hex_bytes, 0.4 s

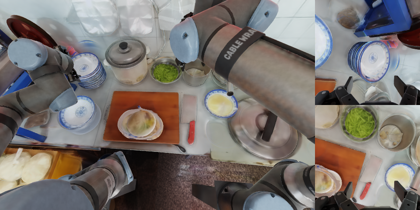R 128 464 409, 0 100 0, 96 0 26, 88. L -398 487 450, -22 79 58, -28 -62 73, 87. Camera 744, -3 89 45, 100 4 0

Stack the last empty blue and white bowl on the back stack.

800800800800800800001806800804800800800003
